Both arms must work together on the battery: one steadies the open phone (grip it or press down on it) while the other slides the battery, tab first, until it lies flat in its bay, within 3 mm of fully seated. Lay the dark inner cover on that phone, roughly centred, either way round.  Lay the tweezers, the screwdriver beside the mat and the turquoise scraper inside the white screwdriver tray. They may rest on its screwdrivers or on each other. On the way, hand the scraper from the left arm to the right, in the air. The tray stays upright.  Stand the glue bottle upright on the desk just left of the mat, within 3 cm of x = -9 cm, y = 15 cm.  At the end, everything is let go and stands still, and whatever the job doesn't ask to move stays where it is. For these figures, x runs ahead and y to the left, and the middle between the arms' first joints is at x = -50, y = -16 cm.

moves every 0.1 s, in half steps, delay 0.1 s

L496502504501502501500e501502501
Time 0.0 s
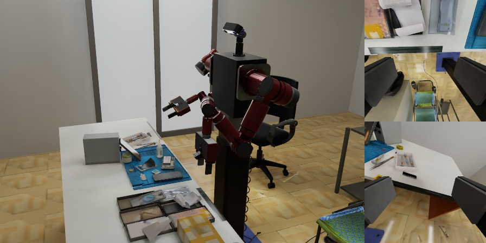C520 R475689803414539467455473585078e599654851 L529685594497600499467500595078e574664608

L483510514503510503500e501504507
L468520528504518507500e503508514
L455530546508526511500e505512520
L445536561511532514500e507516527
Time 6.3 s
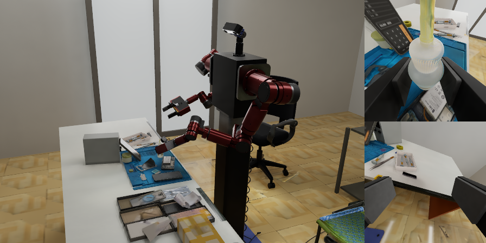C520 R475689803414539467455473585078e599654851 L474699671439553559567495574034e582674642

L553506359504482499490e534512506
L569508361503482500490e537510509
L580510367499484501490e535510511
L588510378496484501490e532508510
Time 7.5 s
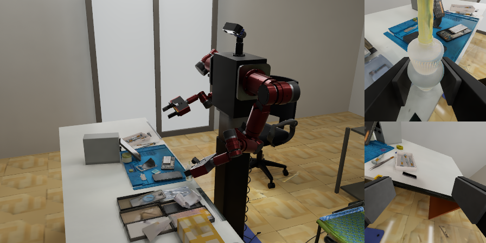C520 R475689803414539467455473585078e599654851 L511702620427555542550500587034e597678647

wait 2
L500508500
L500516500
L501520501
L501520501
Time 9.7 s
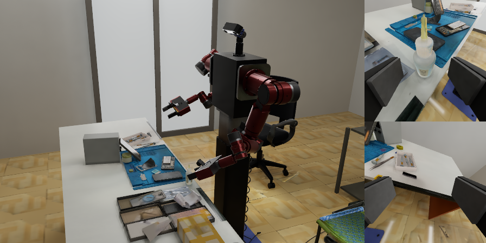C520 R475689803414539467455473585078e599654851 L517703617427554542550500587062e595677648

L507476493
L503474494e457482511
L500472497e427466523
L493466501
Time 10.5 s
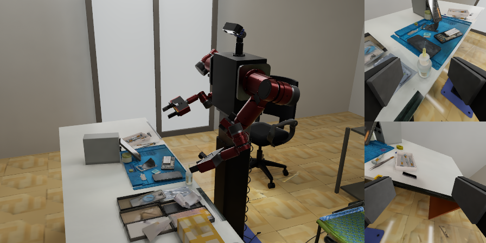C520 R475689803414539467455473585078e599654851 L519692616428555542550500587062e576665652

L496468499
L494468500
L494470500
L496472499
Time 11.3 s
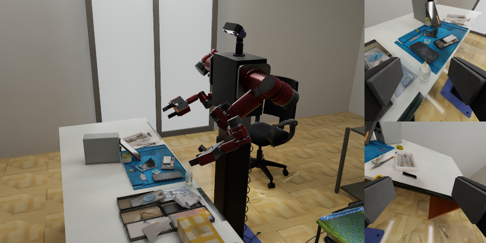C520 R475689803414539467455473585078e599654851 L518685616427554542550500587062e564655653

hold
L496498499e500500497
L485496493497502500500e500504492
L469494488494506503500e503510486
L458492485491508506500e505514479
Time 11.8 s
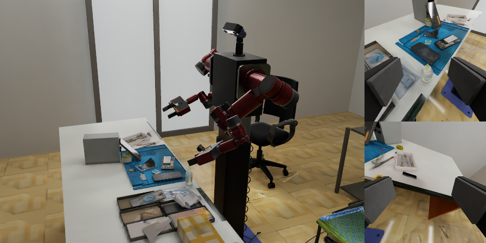C520 R475689803414539467455473585078e599654851 L514683615427554542551503586062e564656651

L447492485490510504500e508518473
L436490492490512504500e509520469
L432490502490514504500e512522466
L429494513489518503500e513524462
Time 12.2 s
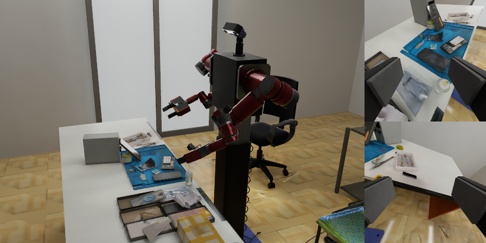C520 R475689803414539467455473585078e599654851 L501681613429554544558511581062e566660645

L430500528490520501500e513524459
L434506544493520498500e515522461
L442518558493522496500e516522459
L452530571493524493500e516520459
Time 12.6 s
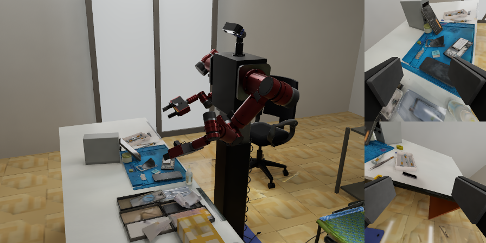C520 R475689803414539467455473585078e599654851 L486681622436557551570515570062e569664637

L466542580496522490500e516518462
L480552586496520487500e518516466
L494560586497520486500e516514468
L506566581499518484500e513512471
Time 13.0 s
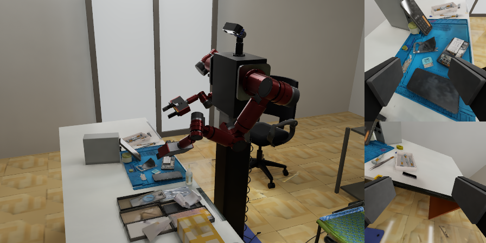C520 R475689803414539467455473585078e599654851 L480691641449563559581511558062e572668630

L514566572497516483500e513510473
L522562563499512484500e512508478
L522554548499510487500e510508485
L519542534499508490500e507504490
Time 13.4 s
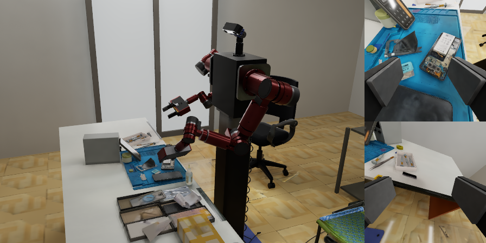C520 R475689803414539467455473585078e599654851 L484704654462568563587502550062e574670625

L511524520497504494500e504504493
L506510509e503502497
hold
hold
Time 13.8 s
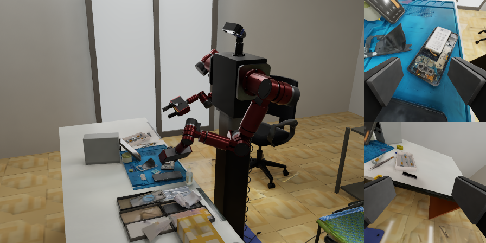C520 R475689803414539467455473585078e599655851 L485707657465570563587500548062e575670624

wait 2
R497502494499500499500e497504497
R495508477492500497500e489514494
R490514452485500495500e476528487
R483522425480498491500e462544478
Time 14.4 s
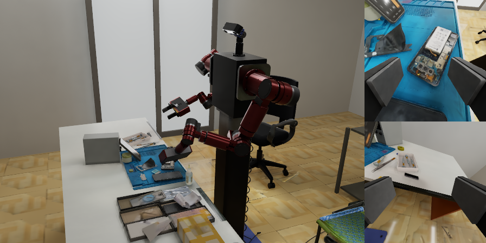C520 R474691798415539465455479587078e596658849 L485707657465570563587500549062e575670624

R479524398473494487500e448554469
R480520372469490485500e436560462
R481516348469486482500e422562456
R486510327472480480500e408562447
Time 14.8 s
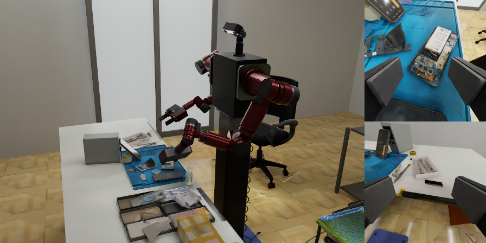C520 R471697772423541451448504585078e583669841 L485707657465570563587500549062e575670624

R496502312476474481500e396556442
R508494304480470483500e387546437
R520490305488466481500e380536433
R533486312496462484500e374522430
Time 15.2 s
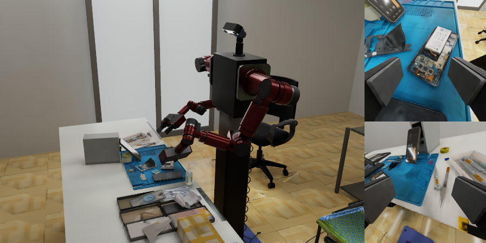C520 R473699732443544430433525570078e560679829 L485707657465570563587500549062e575670624

R540486328503462489500e371508427
R544490352511462492500e374494427
R542498376520464495500e378480429
R533504404525468500500e384468432
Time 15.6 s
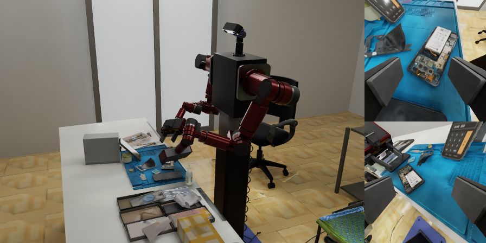C520 R484699700469555422419527552078e535678814 L485707657465570563587500549062e575670624

R520510431530474505500e395458437
R506512455531480506500e406450443
R493512473531484509500e417448449
R482510487530488510500e430448456
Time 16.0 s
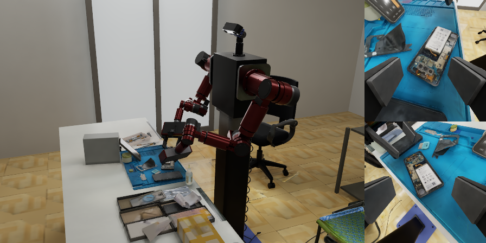C520 R487703690479571433410513542078e515670802 L485707657465570563587500549062e575670624

R476508498527492510500e445452464
R474504502521496510500e459460472
R479500504515498507500e471470481
R486498503508500503500e483482488
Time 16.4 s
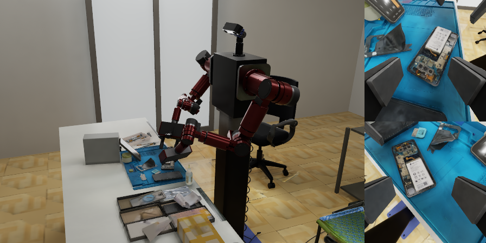C520 R483705690477580444408502540078e506662796 L485707657465570563587500549062e575670624

R493498501e493492496
hold
hold
hold
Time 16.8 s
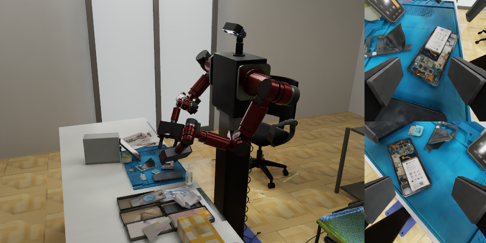C520 R481705690476581446409500540078e504660795 L485707657465570563587500549062e575670624

hold
R500504500500500500460 L499504501500500500460
R500508500500500500460 L497510503500500500460
R501512501500500500460 L497514506500500500460
R501514501500500500460 L496514507500500500473
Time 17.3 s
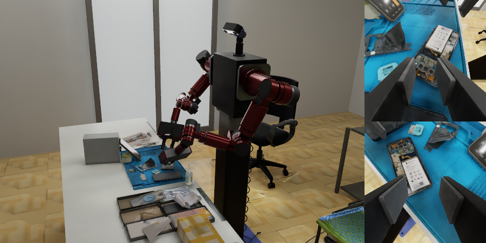C520 R482706690476581446408500540030e504660795 L485709657465570562587500549012e575670624

R501516501500500500470 L494514508501500499488
R500514500500500500490e491496503 L494514508
R500514500e491494503 L494512506
R497512503 L496512504
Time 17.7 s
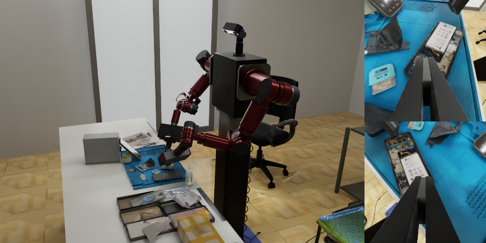C520 R482709690477581446408501540000e504660795 L484711659465570563587499549000e574670625

R500514503 L497510503
R501516501 L499508501
R501516499 L499506501
R500516494 L500504500
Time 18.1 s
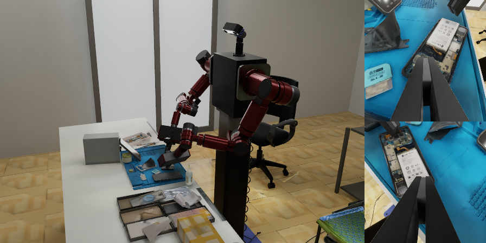C520 R482712690476581446408500540000e505661795 L483714659465570563587499549000e574670625

R500510489 L500504500
R500502486
R500500486
R502500484
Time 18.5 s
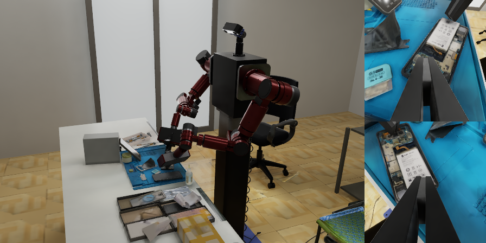C520 R482713688476581446409500540000e505660793 L483714659465569563587499549000e574670625

R500500483
R500498483e495486483
R500498483
R498500480
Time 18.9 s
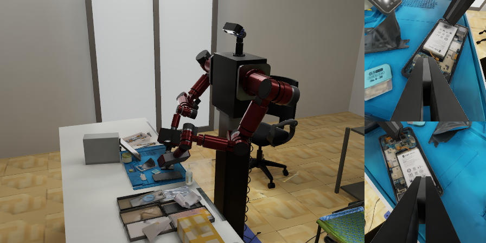C520 R482713684476581446409500540000e506658790 L483714659465569563587499549000e574670625

R500500477
R502500479
R500502486
R502506493
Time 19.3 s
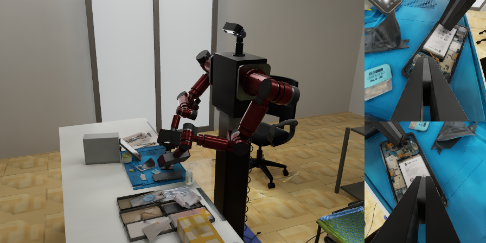C520 R482714681476581446409500540000e506656786 L483714659465569563587499549000e574670625

R500504494
R502502493
R502500493
R502500493
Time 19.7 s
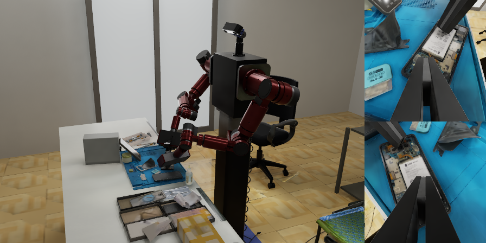C520 R481714679476581446409500540000e507656785 L483714659465569563587499549000e574670625

R501492496
R501486499
R500488500
R499486501500500500540 L501492501
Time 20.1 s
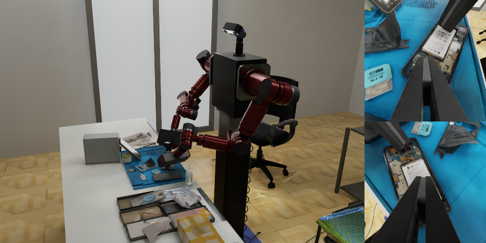C520 R482712678476581446408500540000e506655784 L483714659465569563587499549000e574670625

R499482504500500500540 L501482501
R499480504500500500540 L500476500500500503540
R499480504500500500522 L500476500500500503540
R500478503500500500506 L500478500500500500537
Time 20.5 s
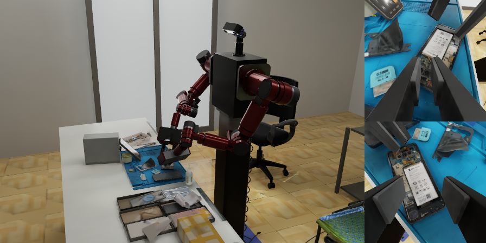C520 R482708679477581446408500540055e505654785 L483710659465569563587500549033e574670625

R500480503 L499476501500500500516
R499490501 L499484501
L499496501
hold
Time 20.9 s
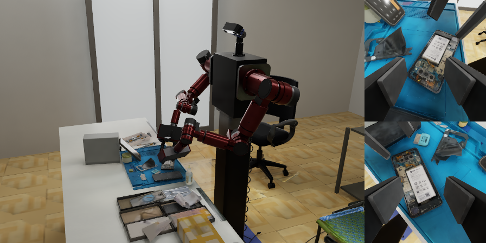C520 R482706680477581446408500540055e504654785 L483707659465569563587500549050e574669625

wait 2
R501498501499502496500e499502504
R504492504495506483500e494504511
R507484507486512466500e491508522
R508470509478520452500e487514535
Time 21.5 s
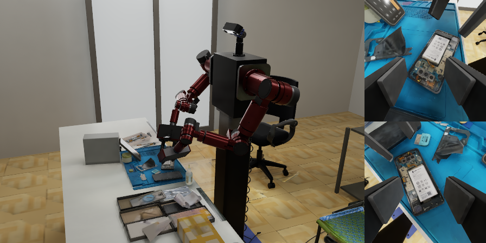C520 R483704680485581443411515544055e503655788 L483707659465569563587500549050e574669625

R505450511473524440500e485516542
R498424513466524433500e485518548
R487396515459526431500e485518553
R473372521454524433500e488518556
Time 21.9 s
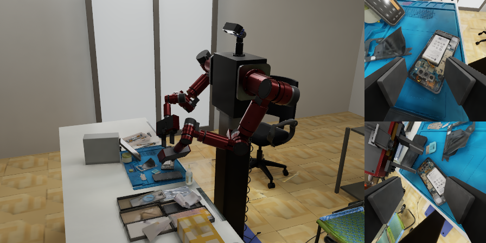C520 R483688682510565424440564547055e500658797 L483707659465569563587500549050e574669625

R457354533452522436500e492518555
R445342547449520441500e495518555
R438342560450518448500e498516552
R438352568454516458500e498514547
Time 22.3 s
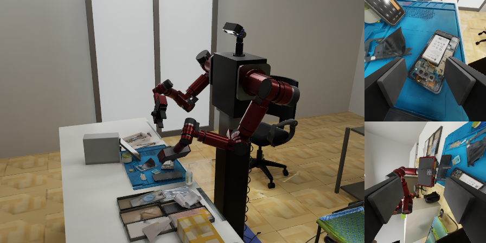C520 R475659690519531407477594526055e499661807 L483707659465569563587500549050e574669625

R446374568461512468500e501512538
R459406559471508478500e502508528
R475444538480504488500e500504517
R490480515493502496500e501502507
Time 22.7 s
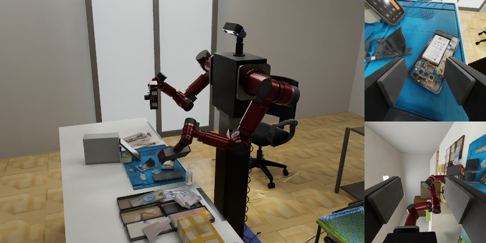C520 R465634703515500401499600500055e499663814 L483707659465569563587500549050e574669625

R499496504
R501498501
hold
hold
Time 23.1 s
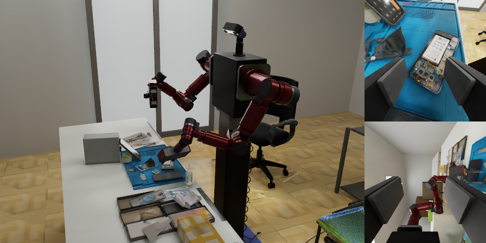C520 R465634703514500401500600500055e499664815 L483707659465569563587500549050e573669626

L487500496500494500500e496498504
L452498488500478500500e487492518
L416494479501460501500e477486534
L394488477504450504500e471480548
L390482478507446507500e468474556
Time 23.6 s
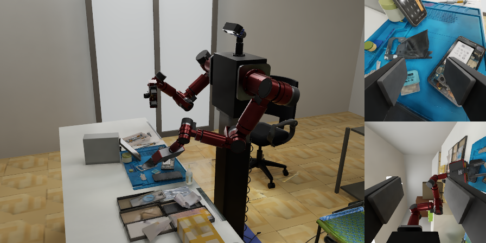C520 R465634703514500401500600500055e499664815 L467706654448568551571501571050e570666632

L397476485508450509500e469470557
L414474494508458509500e471468553
L436476500507468507500e478474543
L463482505504482504500e487482527
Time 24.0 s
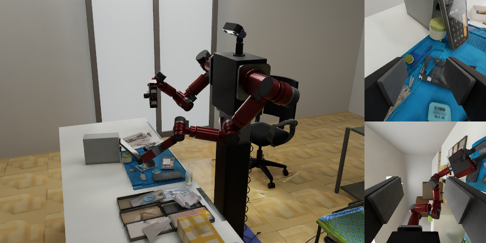C520 R465634703514500401500600500055e499664815 L448701651430562534544500590050e565662641

L487492507e494492508
hold
hold
hold
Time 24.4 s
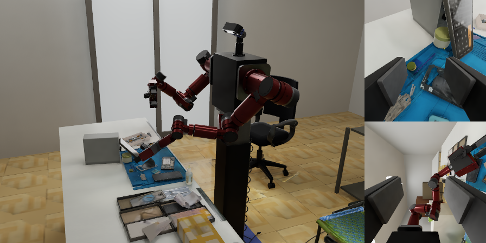C520 R465634703514500401500600500055e499664815 L446700652428562533542500591050e564660644

hold
L500510500500500500466
L499518501499500499466
L497522503499500496482
L494522503e496502479
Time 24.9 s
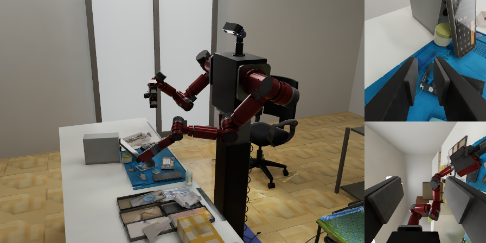C520 R465634703514500401500600500055e499664815 L446704653429563532542500591019e563660643

L496522501e498504477
L499526499497500497500
L497522503
L496518504
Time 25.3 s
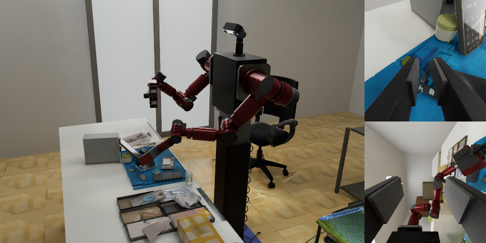C520 R465634703514500401500600500055e499664815 L445708653430564532541500591017e562660640

L499518501
L500518500
L500516500e500502483
L500514500e499502482
